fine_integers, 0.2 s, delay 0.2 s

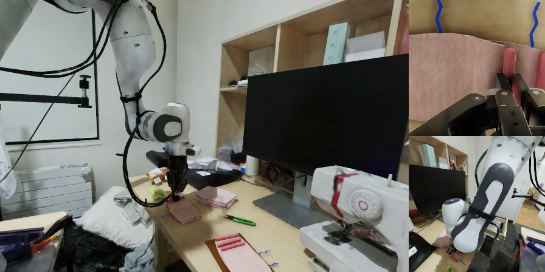R 487 170 33, -2 0 -100, -5 100 0, 8. Camera 206 -477 374, 52 84 -15, 85 -52 3
48656,17032,3273,819,-31189,-65,815

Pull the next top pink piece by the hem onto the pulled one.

49033,18693,2982,751,-31371,-51,0
